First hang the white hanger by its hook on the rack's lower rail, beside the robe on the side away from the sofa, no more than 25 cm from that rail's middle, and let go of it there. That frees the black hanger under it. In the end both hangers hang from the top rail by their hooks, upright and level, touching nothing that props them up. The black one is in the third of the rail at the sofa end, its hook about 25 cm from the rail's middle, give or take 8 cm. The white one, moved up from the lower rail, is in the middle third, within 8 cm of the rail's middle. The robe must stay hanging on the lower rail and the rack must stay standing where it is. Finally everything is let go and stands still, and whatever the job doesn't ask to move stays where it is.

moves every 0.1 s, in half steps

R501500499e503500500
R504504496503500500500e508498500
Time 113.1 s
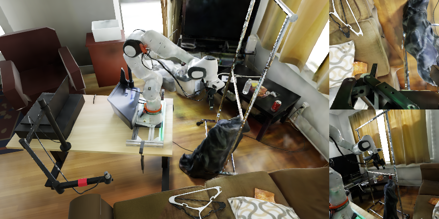C544 R583745502515598484513514598084e462645538

R508506491504498501500e520494500
R515512484509496503500e534492499
R525516474511494503500e549488498
R535520461516494501500e566486494
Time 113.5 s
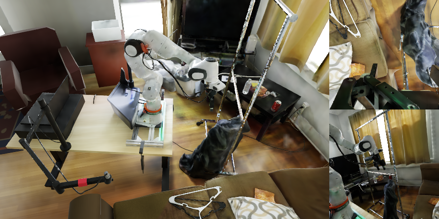C544 R584747502514598487512511599084e464645538

R543524450518492501500e582484490
R550530440520492500500e596484484
R555538431521492498500e608486477
R558544420521492495500e617490468
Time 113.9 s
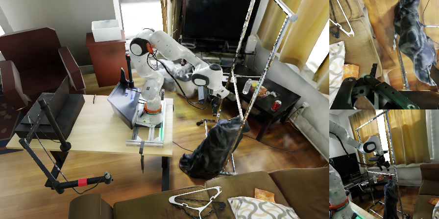C544 R588751495514599498509501600084e475643537

R560552408521492495500e624496458
R562560396521492493500e628502448
R560568383520492488500e630510437
R558576370518494484500e632520427
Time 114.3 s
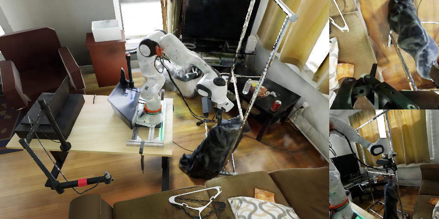C544 R593758484517598508506491599084e488643532

R551586358517496483500e628530415
R542594346514498480500e624540406
R532602337509500479500e618550397
R521610328505500477500e607560389
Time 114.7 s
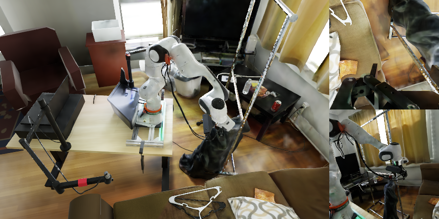C544 R597773461527595516505482598084e506648519

R508620327502502477500e597570382
R495626326498504476500e585580377
R481634326495506476500e571588374
R466640328491506478500e557596372
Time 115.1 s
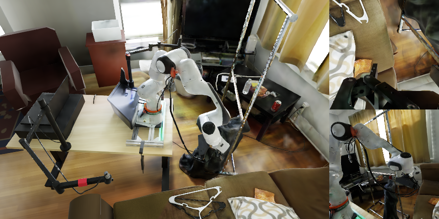C544 R593791437538591516506481598084e517657503

R451644334490508479500e544602373
R437646340487510482500e530606376
R428646350484510485500e518608384
R418646360483512486500e506610390
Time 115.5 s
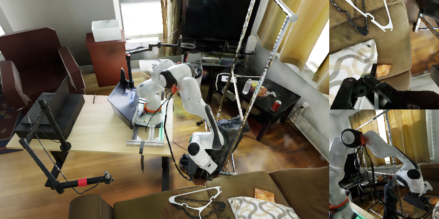C544 R582809418545589510510484598084e521669488

R411642376481512488500e498610398
R407638389481512490500e490608407
R405630403480510495500e483604417
R406622416482510496500e477598425
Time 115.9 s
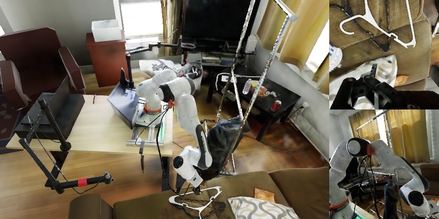C544 R563832402549587500516491598084e520685473

R412610427482510499500e475590437
R420598439484510499500e473582447
R430586449486508500500e474572455
R443570459486506500500e477560464
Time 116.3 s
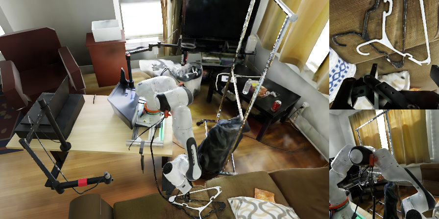C544 R550846396548587493521496598084e517695466

R458554465489506500500e481548473
R475536471492504500500e485534480
R491518478492502500500e490520487
R500506480493502499500
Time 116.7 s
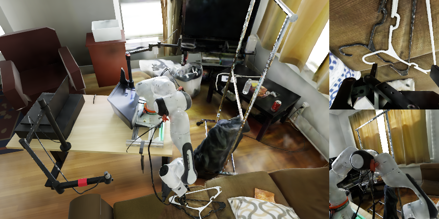C544 R545852394548587491522498597084e515700463

R502500483493502499500
R501500484
R500500486
R498502487
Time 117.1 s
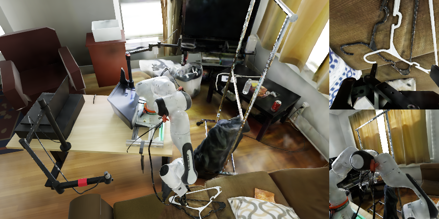C544 R546852393548587489523500597084e515700463

R498502490
R498502493
R499502496
hold
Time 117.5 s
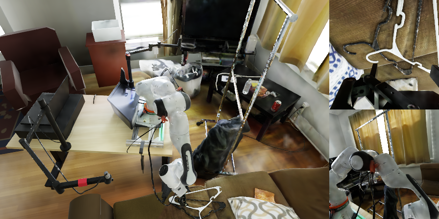C544 R545852392548587488523501597084e514701463

hold
hold
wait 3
R508528497501498501467
R518556493501498501467
